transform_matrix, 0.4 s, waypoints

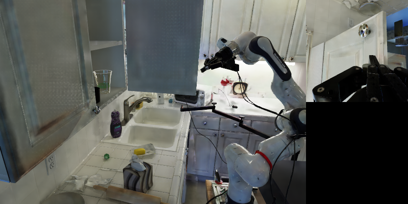R 193 -245 600, 78 39 -49, -46 89 -1, 0. Camera 358 871 811, 9 -94 -34, -100 -9 0
matrix: -0.428 -0.458 0.779 0.193 -0.235 0.889 0.394 -0.245 -0.873 -0.014 -0.488 0.600; gripper: 0.000

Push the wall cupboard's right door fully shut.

matrix: -0.443 -0.441 0.780 0.236 -0.218 0.898 0.383 -0.260 -0.869 0.000 -0.494 0.593; gripper: 0.001
